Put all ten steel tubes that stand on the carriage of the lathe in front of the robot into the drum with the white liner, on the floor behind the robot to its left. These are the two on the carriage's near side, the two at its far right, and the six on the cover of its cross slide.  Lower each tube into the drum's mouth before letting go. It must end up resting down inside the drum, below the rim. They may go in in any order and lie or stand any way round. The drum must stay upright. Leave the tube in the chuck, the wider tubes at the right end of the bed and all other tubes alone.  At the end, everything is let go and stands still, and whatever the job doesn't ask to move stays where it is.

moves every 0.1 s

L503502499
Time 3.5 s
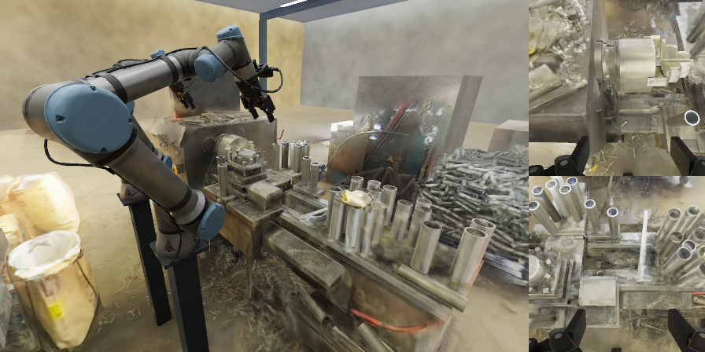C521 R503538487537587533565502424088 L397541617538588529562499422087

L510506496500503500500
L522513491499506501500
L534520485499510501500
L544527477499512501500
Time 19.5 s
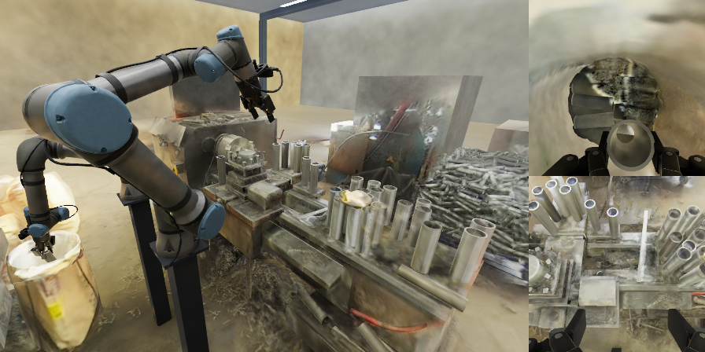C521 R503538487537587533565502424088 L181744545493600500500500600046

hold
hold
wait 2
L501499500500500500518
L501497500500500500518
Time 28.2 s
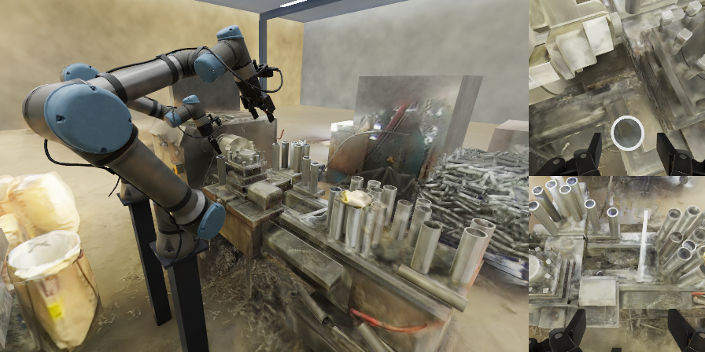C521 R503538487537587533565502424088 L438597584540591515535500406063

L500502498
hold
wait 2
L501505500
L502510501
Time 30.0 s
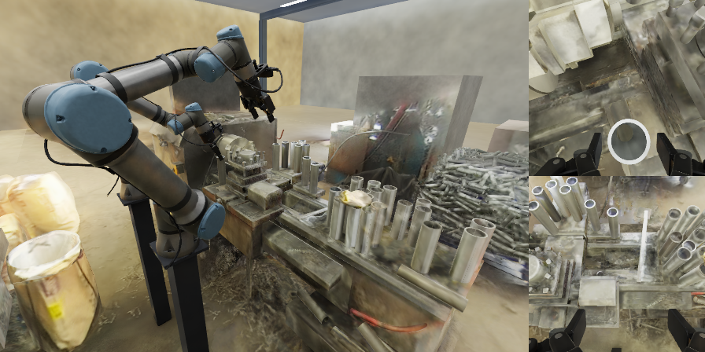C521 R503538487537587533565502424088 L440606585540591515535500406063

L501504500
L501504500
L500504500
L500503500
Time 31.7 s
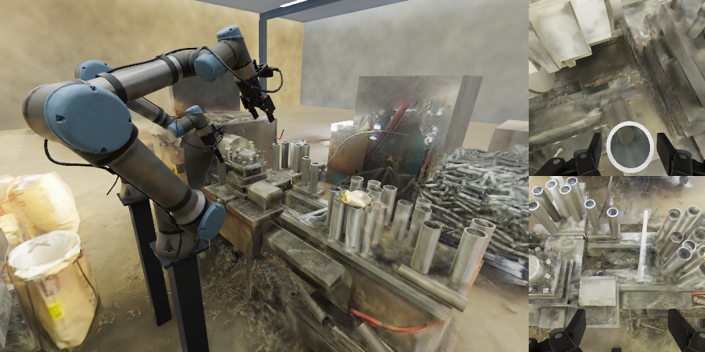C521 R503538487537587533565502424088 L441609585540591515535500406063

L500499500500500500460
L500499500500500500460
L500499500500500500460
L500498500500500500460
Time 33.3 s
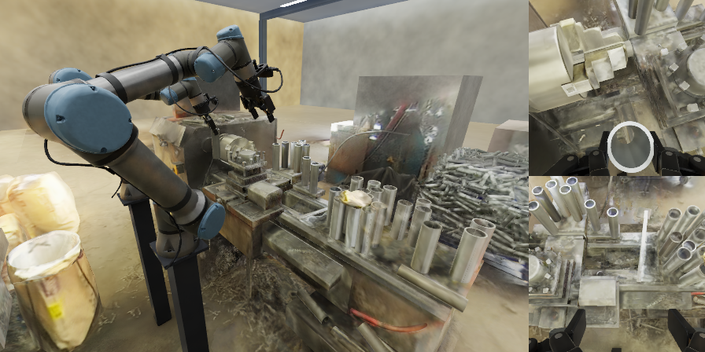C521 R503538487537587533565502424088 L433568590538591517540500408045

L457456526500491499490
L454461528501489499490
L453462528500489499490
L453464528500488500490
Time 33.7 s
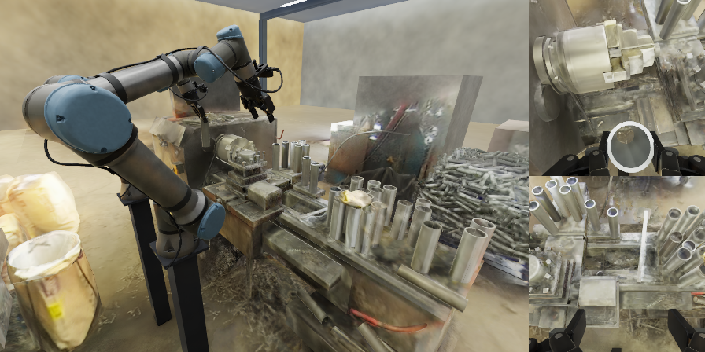C521 R503538487537587533565502424088 L416554600536591522552500415045

L452464528500487500490
L452464529501485500490
L452464528501485500490
L452464528500484500490
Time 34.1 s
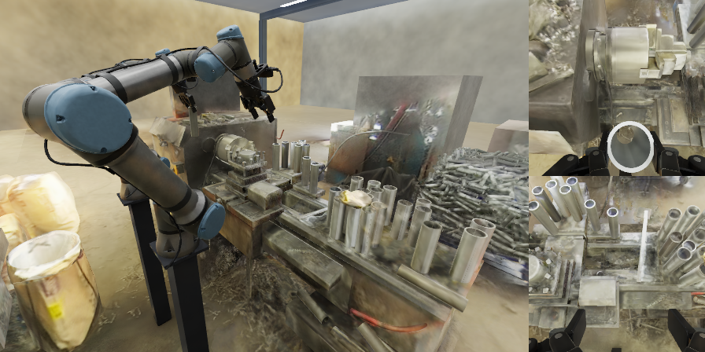C521 R503538487537587533565502424088 L398541610531591528567500426045

L452465528500484500490
L452465529500483500490
L452465529501483500490
L451465529500482500490
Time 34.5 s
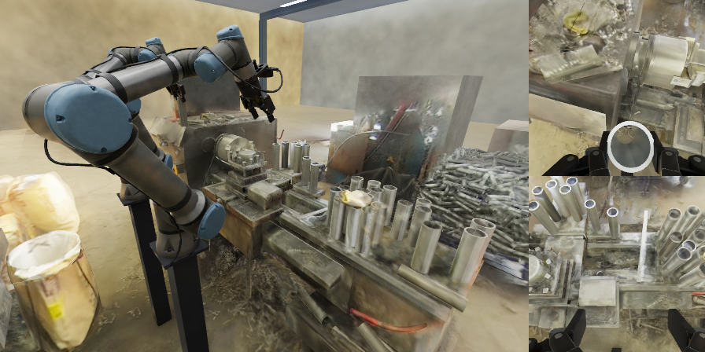C521 R503538487537587533565502424088 L381528621524591534582500442045

L451466529500481500490
L451466529500480500490
L451466529500479500490
L459471524500482500490
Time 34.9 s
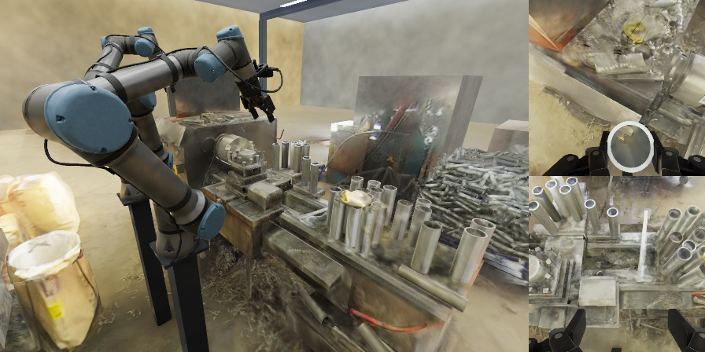C521 R503538487537587533565502424088 L363516631515591539593500464045

L466476520500485500490
L482488510500492500490
L492495505500497500490
hold
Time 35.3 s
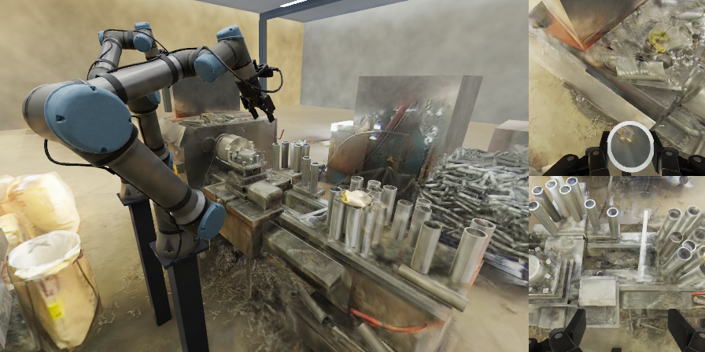C521 R503538487537587533565502424088 L356512635511591541597500474045

hold
L496502503500499499490
L484506511499495499490
L464514523498490500490
L442522533497484500490
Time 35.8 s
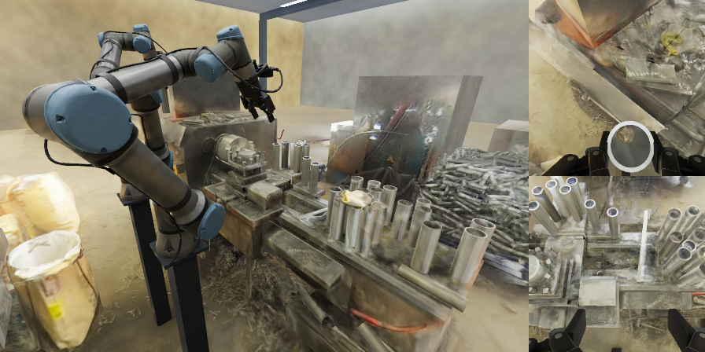C521 R503538487537587533565502424088 L348515640508591540598499482045

L421531537497479500490
L401538535496475499490
L384545527496471499490
L368552515495468499490
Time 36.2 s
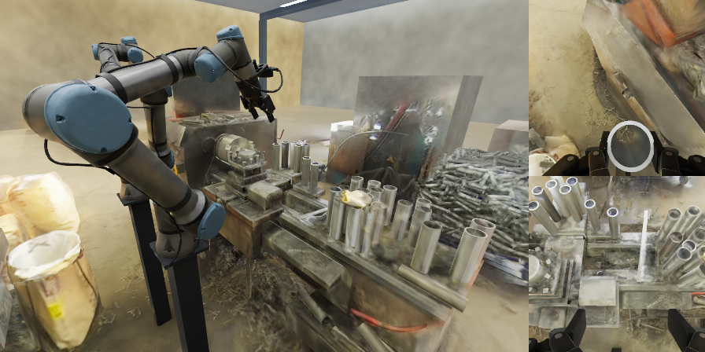C521 R503538487537587533565502424088 L318526651498593537600498509045

L358557498495466499490
L407538493496478499490
L405541479497477498490
L394549463496473497490
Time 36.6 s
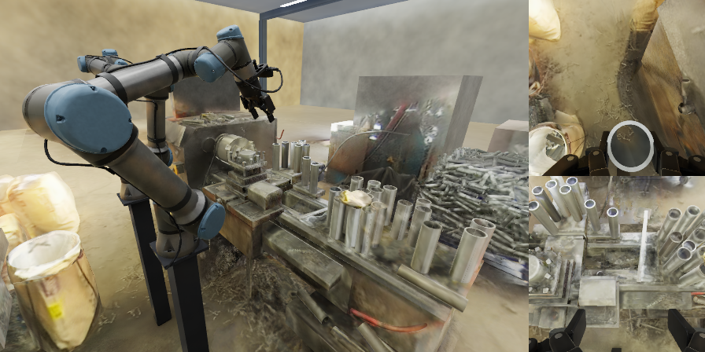C521 R503538487537587533565502424088 L272545648487595529589498546045

L405543465497477498490
L413543454497477498490
L409550436497474498490
L420544441497477498490
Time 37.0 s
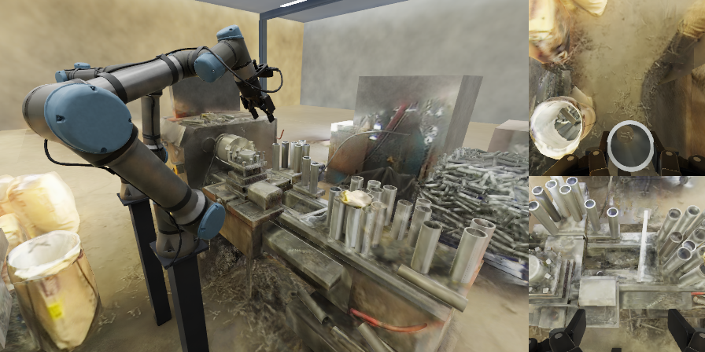C521 R503538487537587533565502424088 L236563628482597519569499573045

L433543435497479497490
L435547424498477497490
L420562392497468496490
L441555397497472497490
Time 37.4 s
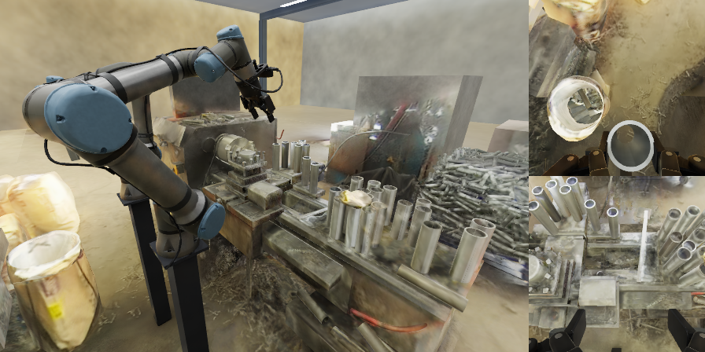C521 R503538487537587533565502424088 L211581598481598510543499590045

L457548406498476497490
L471540421498480497490
L482530440499485497490
L491518464499491498490
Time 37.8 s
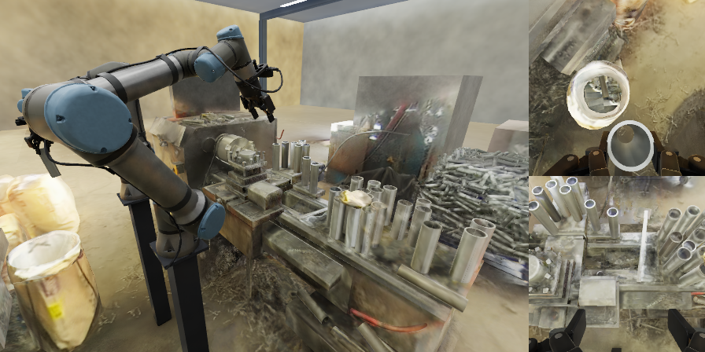C521 R503538487537587533565502424088 L201595571483599503520500598045

L497508484500496500490
L499502496
hold
hold
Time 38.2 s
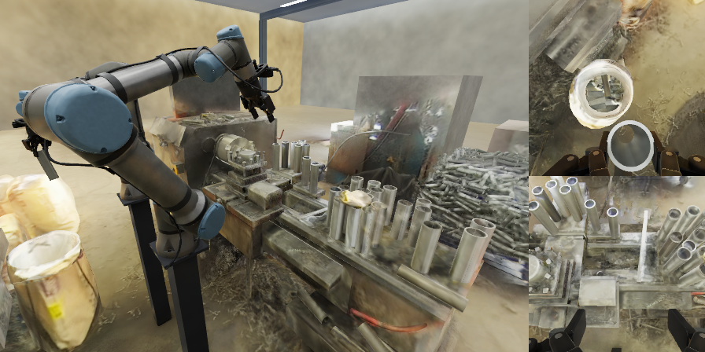C521 R503538487537587533565502424088 L200596569483598503518500598045

hold
L497502499
L490510497
L479523494500499499490
L468537490
L460550486500498498490
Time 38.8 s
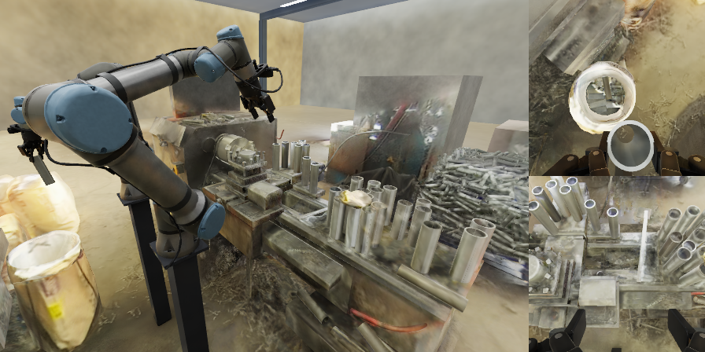C521 R503538487537587533565502424088 L192605566484599503517500599045

L456563482500497498490
L454576480500496498490
L455589478499496498490
L459600477499496498490
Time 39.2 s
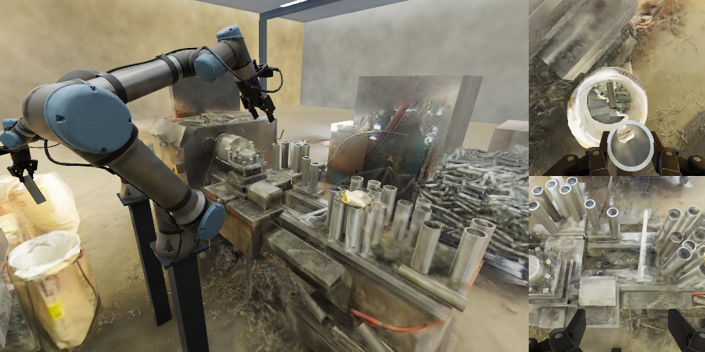C521 R503538487537587533565502424088 L176634559486599502512500599045

L466609476499496497490
L474617476500496497490
L484621478500496497490
L494622479500496498490
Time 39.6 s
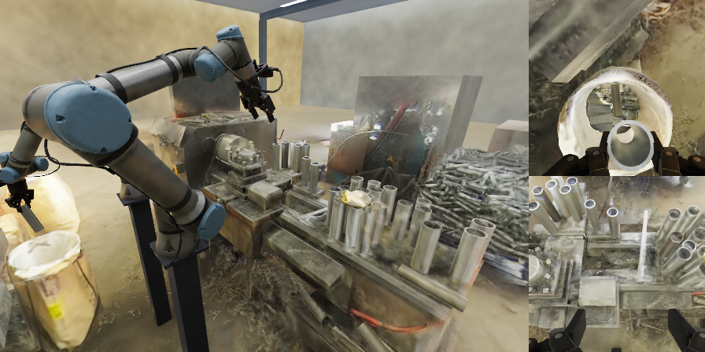C521 R503538487537587533565502424088 L167676551489599501507500600045

L504620482500496498490
L513615484500496498490
L520607487500496497490
L525596490500497498490
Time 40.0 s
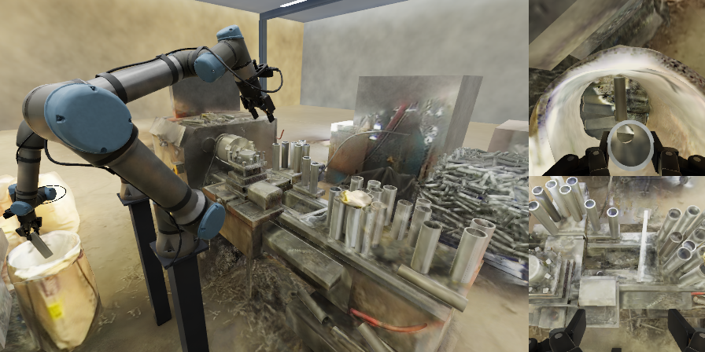C521 R503538487537587533565502424088 L171717546491600501502500600045

L526583492500497498490
L526568495
L521550497500498499490
L514531499
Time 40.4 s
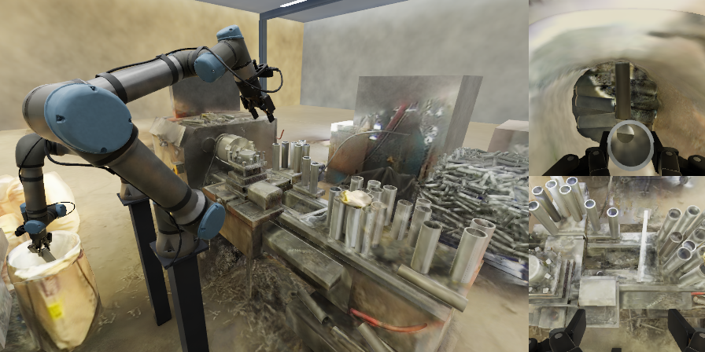C521 R503538487537587533565502424088 L179740544493600500500499600045

L506513499
L502504499
hold
hold
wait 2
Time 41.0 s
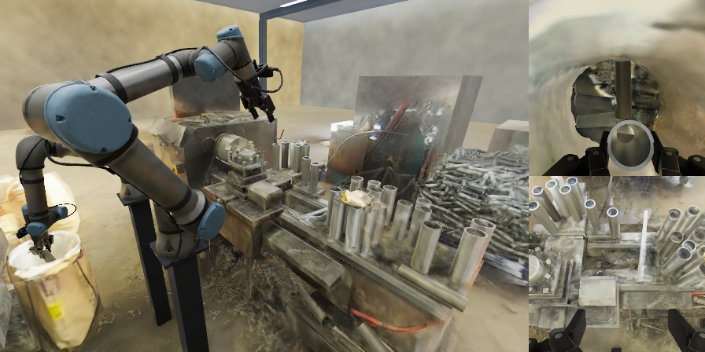C521 R503538487537587533565502424088 L180742544493600500499500600045

L501500500500500499519
L501498500500500499519
L500485500500500499519
L498472500500500501513
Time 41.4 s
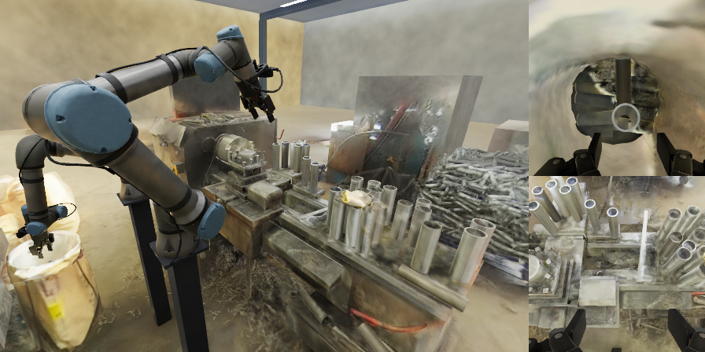C521 R503538487537587533565502424088 L181739544494600500499500600064

L498453500
L499443501
L500434504500504500500
L502434507500508500500
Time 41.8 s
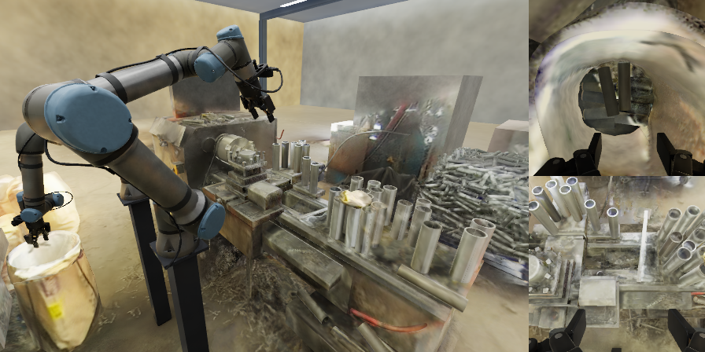C521 R503538487537587533565502424088 L181719544493600500502500600064

L506435516500512500500
L509437521500512500500
L513440529500512500500
L515442531500512500500
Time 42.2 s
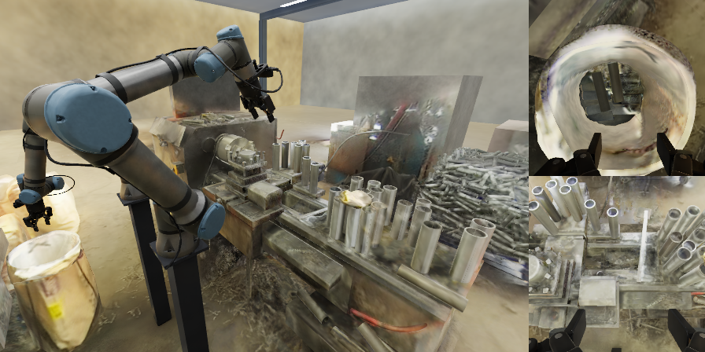C521 R503538487537587533565502424088 L185697552494600501517500599064

L518446536500512500500
L520448538500513500500
L523451540500513500500
L525452540500513501500
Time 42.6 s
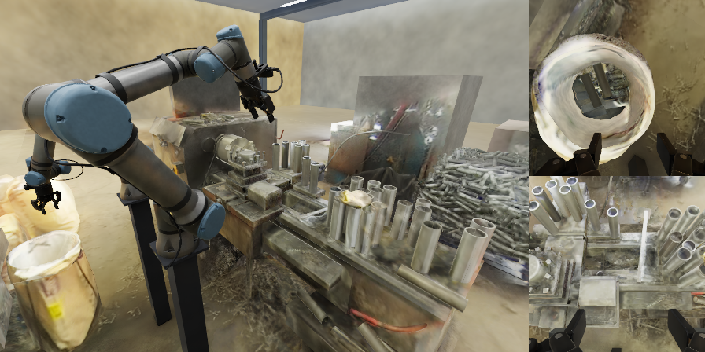C521 R503538487537587533565502424088 L192678565494600502533500595064

L527454541500513501500
L528455542500513500500
L531457542500513500500
L533458542500513500500
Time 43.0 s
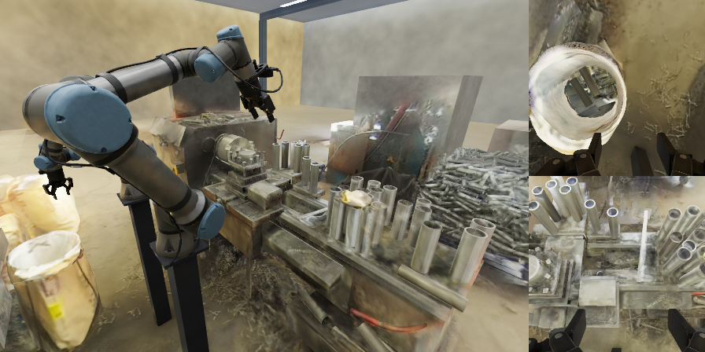C521 R503538487537587533565502424088 L203662580494600503548500588064

L535459541500514500500
L535460541500514500500
L538461540501514500500
L539462539501514500500
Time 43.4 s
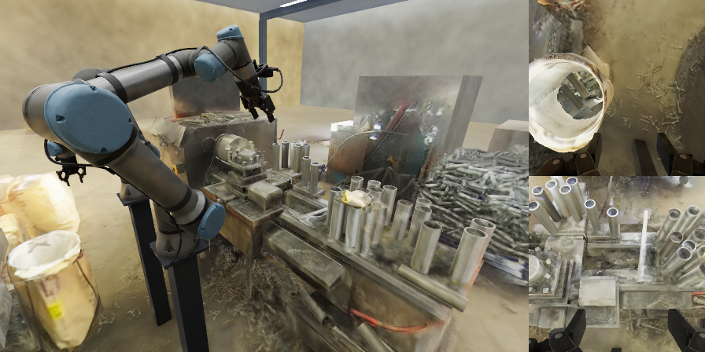C521 R503538487537587533565502424088 L216648595495600504562500578064

L541462537500515500500
L542462536500515500500
L544462535500515500500
L545463534500515500500
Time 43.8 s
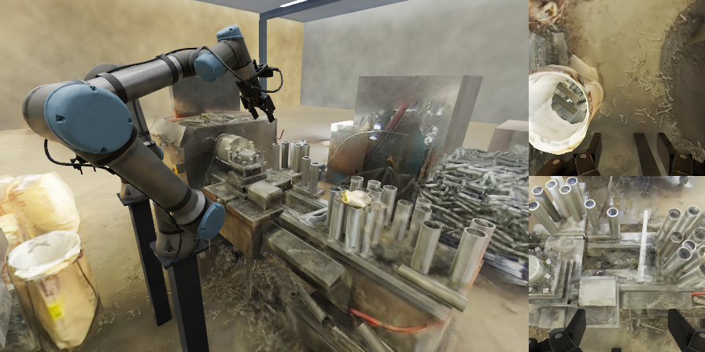C521 R503538487537587533565502424088 L232634608496600505576500565064

L546464533500515500500
L547464531500515500500
L549464529501515501500
L550464528501516501500
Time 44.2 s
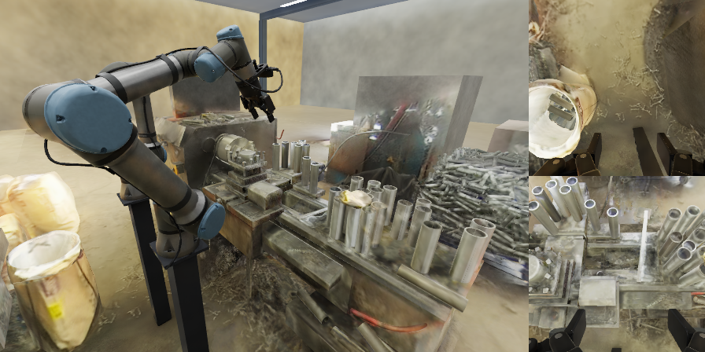C521 R503538487537587533565502424088 L249621619496600506587500549064

L551464526503516501500
L551464524503516501500
L552464522505516502500
L554465521506516502500
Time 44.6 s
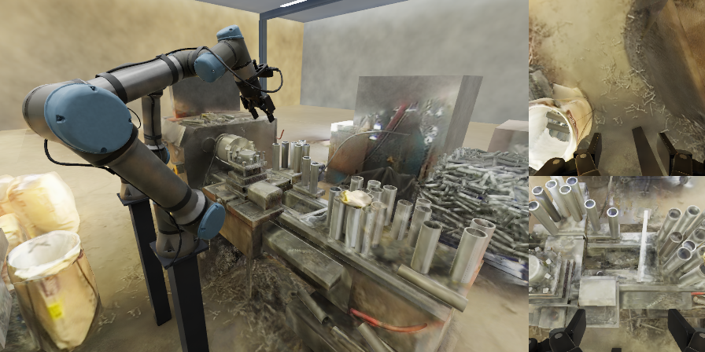C521 R503538487537587533565502424088 L267608628496599511595500531064

L554465519507517502500
L555465518508517502500
L556465515509517501500
L557465513510517501500
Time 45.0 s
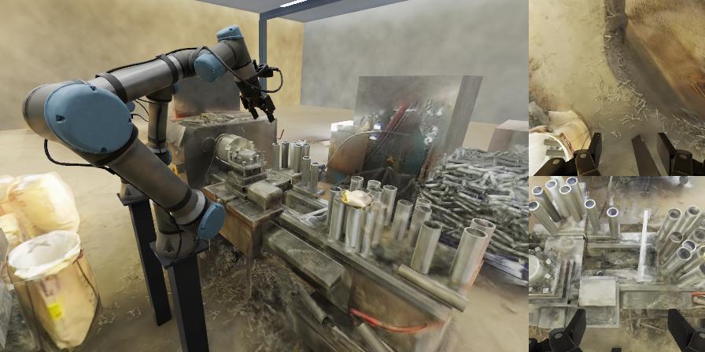C521 R503538487537587533565502424088 L285597633497598521599500512064

L557465511510517500500
L557466509510518500500
L557465507511518499500
L557464506512518499500
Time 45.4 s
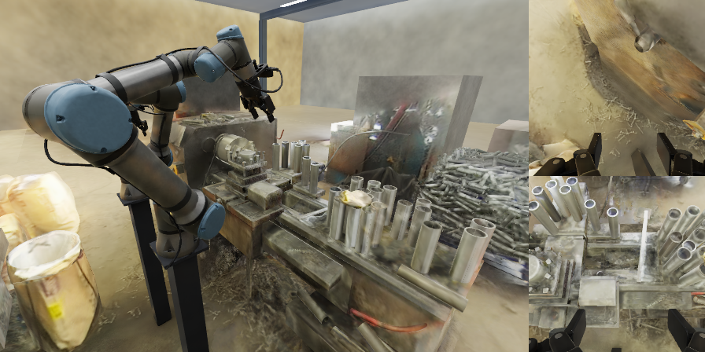C521 R503538487537587533565502424088 L308583637505594535599500487064

L557464504512518498500
L558464502511518498500
L558464500511518497500
L558464499510518496500
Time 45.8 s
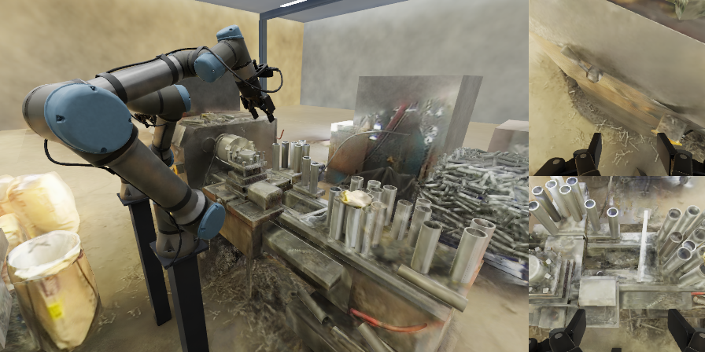C521 R503538487537587533565502424088 L329570638517587545594500465064

L558464497510519496500
L558463496510519496500
L558464494509519495500
L558464494508519494500
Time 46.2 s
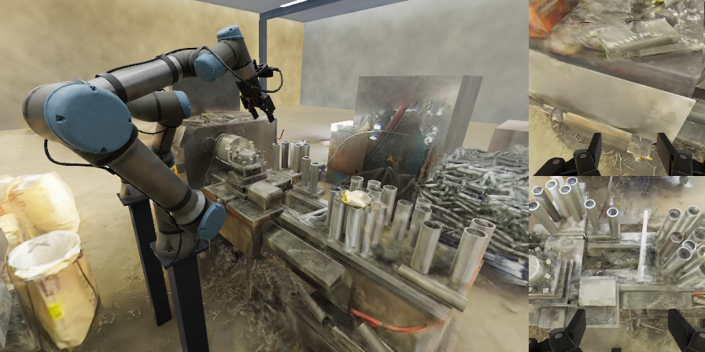C521 R503538487537587533565502424088 L350557636534580549582500443064

L558464493507520495500
L558464493507520495500
L558464493505520495500
L557465493504520495500
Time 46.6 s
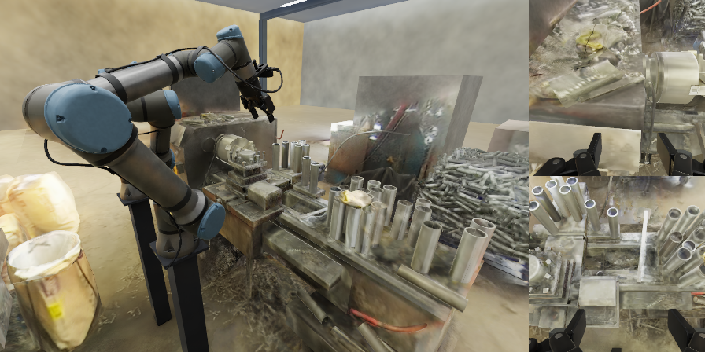C521 R503538487537587533565502424088 L371544634551574544566500425064

L558465494503520496500
L557465494502520497500
L549470495501517498500
L539475496500514499500
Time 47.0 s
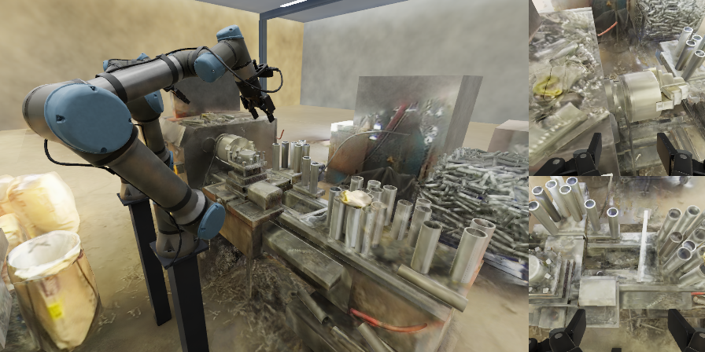C521 R503538487537587533565502424088 L390532631562571532546500411064

L521487498500507499500
L509494499500503500500
hold
hold
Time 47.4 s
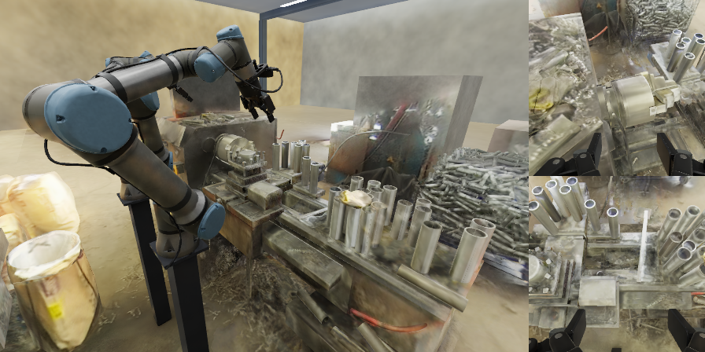C521 R503538487537587533565502424088 L394530631564571530542500409064

hold
hold
L502501501
L507503505499501501500
L515507512497503503500
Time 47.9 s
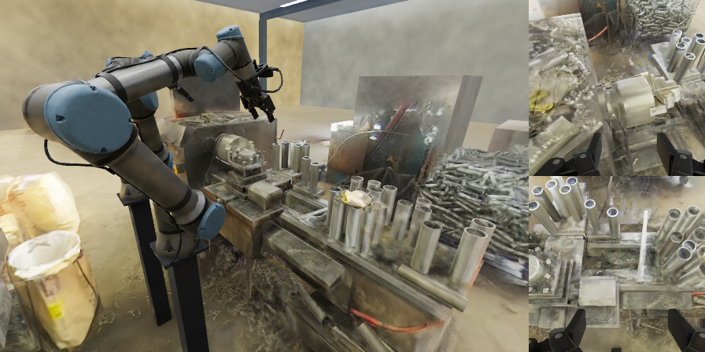C521 R503538487537587533565502424088 L395530632564572529541500409064

L524513519495504504500
L536517525495504505500
L549522527496504506500
L565528528497504507500
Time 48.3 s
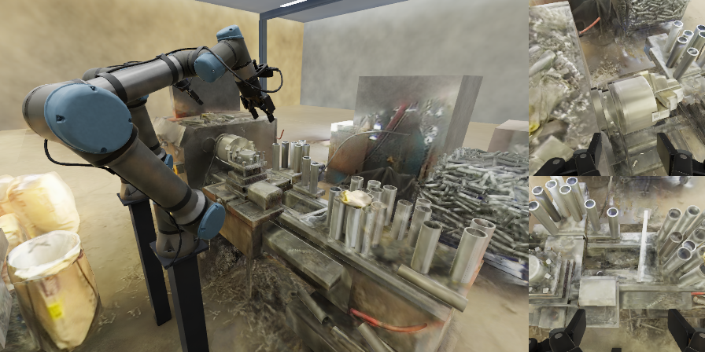C521 R503538487537587533565502424088 L410537641560577522537498407064

L582534525498504507500
L598540518499503506500
L612544506500502504500
L621549491501502503500
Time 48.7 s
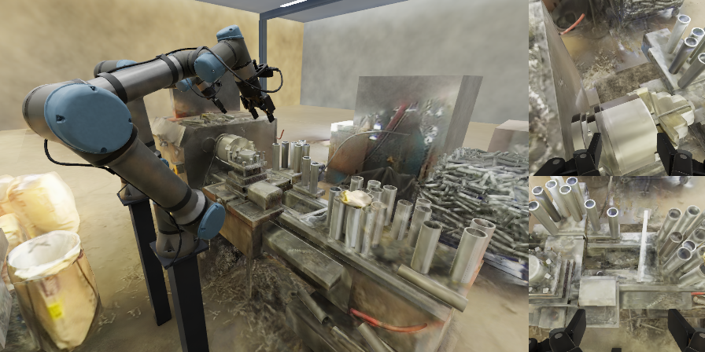C521 R503538487537587533565502424088 L446551646555581519533499406064

L627552474
L626554458502501499500
L620554445502500497500
L607551436502500496500
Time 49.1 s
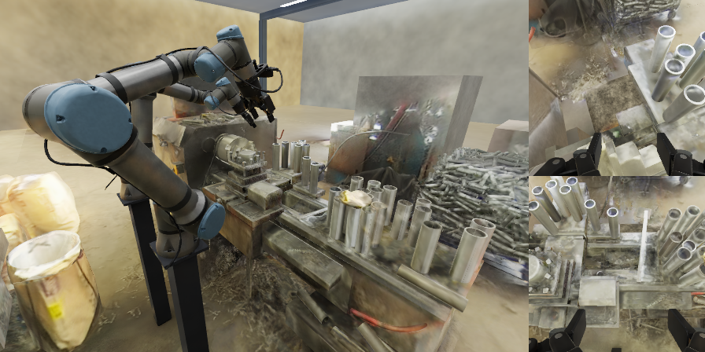C521 R503538487537587533565502424088 L491571630557580520532501405064

L591546433501500496500
L572539437500500496500
L552531449500500497500
L531519467
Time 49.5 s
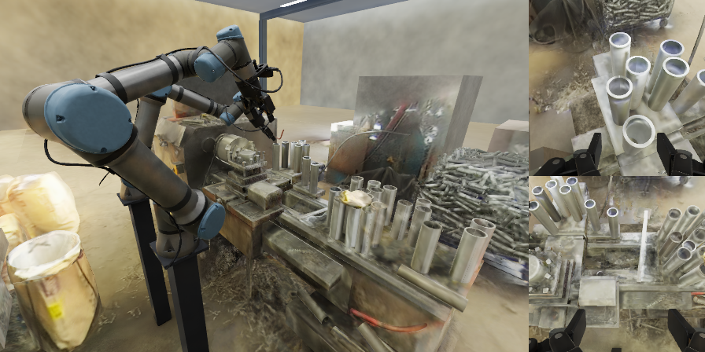C521 R503538487537587533565502424088 L516584609560577521532500405064

L513509486
L503503497
hold
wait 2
L501506501
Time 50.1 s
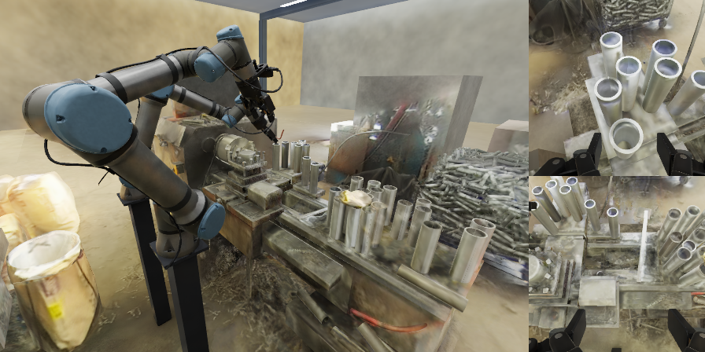C521 R503538487537587533565502424088 L518585607560577521532500405064

L502509501
L503511502
L503511501
L502510501
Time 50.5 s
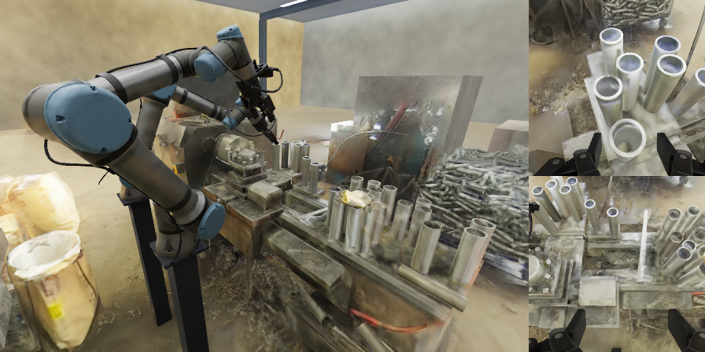C521 R503538487537587533565502424088 L519588608560577521532500405064

L502509501
L501508501
L501508501
L501507500
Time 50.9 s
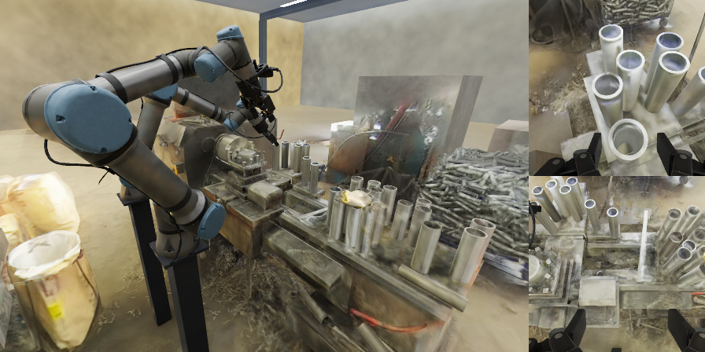C521 R503538487537587533565502424088 L520591608561577521532500405064

L501507500
L501506500
L501505500
L501505500
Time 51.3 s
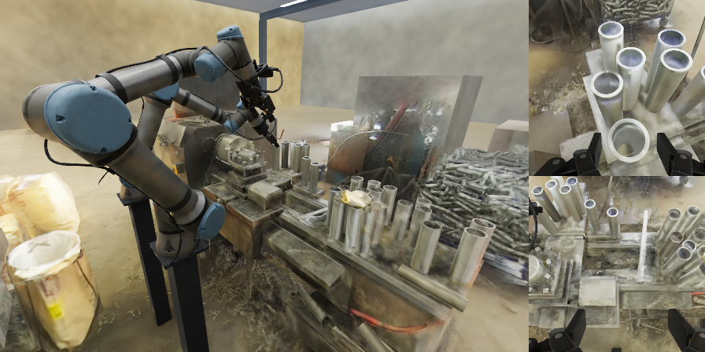C521 R503538487537587533565502424088 L520593608560577521532500405064

L501505500
L501504500
L500504500
L500504500
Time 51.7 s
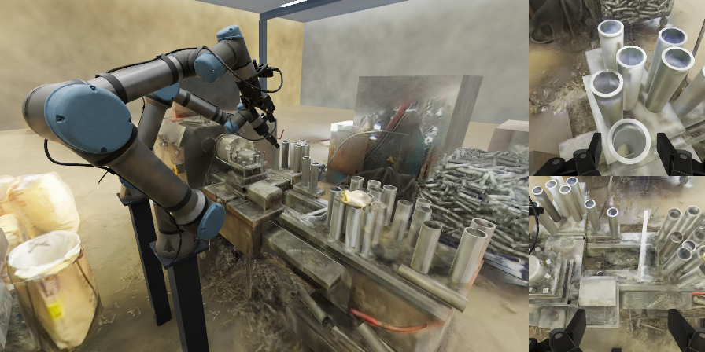C521 R503538487537587533565502424088 L521594608560577521532500405064

L500504500
L501504500
L501504500
L501504500
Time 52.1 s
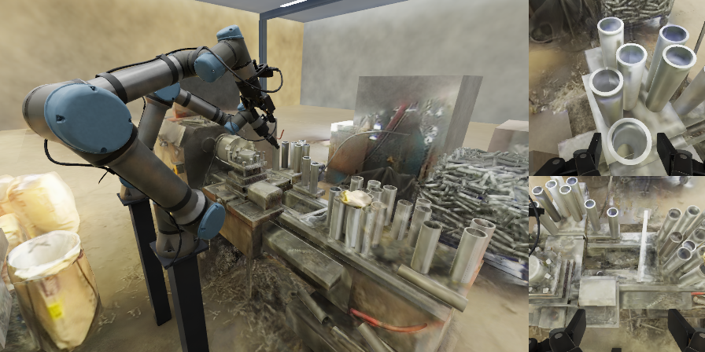C521 R503538487537587533565502424088 L521595608560577521532500405064

L501503500
L501503500
L501503500
L500503500
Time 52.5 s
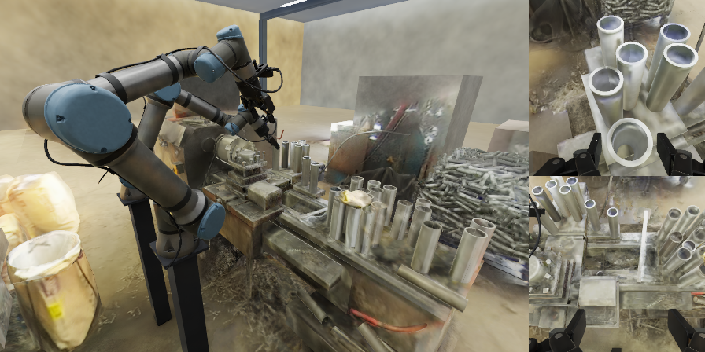C521 R503538487537587533565502424088 L521596608560577521532500405064

hold
hold
hold
hold
L500500500500500500460
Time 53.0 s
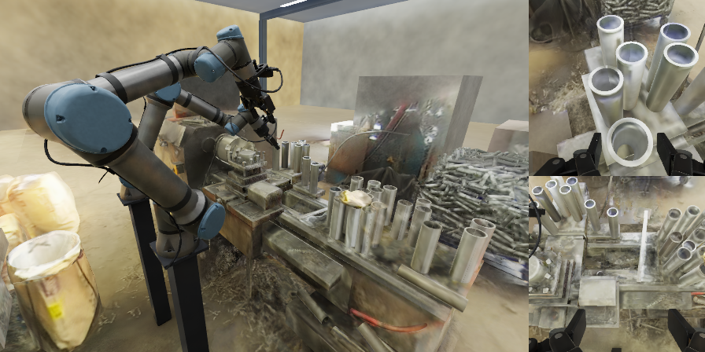C521 R503538487537587533565502424088 L521596608560577521532500405063

L500500500500500500460
L500499500500500500460
L500499500500500500460
L500499500500500500460
